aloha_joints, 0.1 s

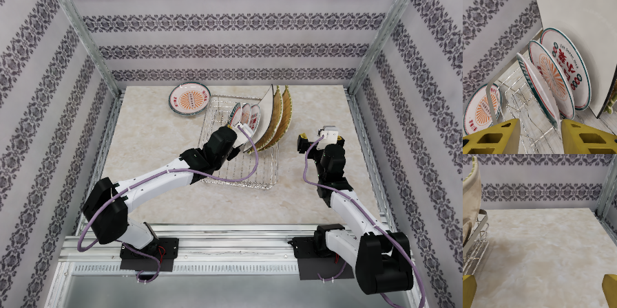R joints 4 58 22 22 9 1, 349 -301 187, 97 -8 -25, -7 -100 2, 93. L joints -48 86 64 -8 -26 21, 338 6 228, 83 -32 -45, -54 -67 -52, 28. Camera -159 6 956, 50 1 -87, 0 -100 -1
[-0.840, 1.505, 1.110, -0.135, -0.454, 0.358, 0.30, 0.073, 1.016, 0.391, 0.388, 0.161, 0.011, 1.00]

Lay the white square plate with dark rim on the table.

[-0.963, 1.545, 1.073, -0.040, -0.632, 0.202, 0.30, 0.073, 1.016, 0.391, 0.388, 0.161, 0.011, 1.00]
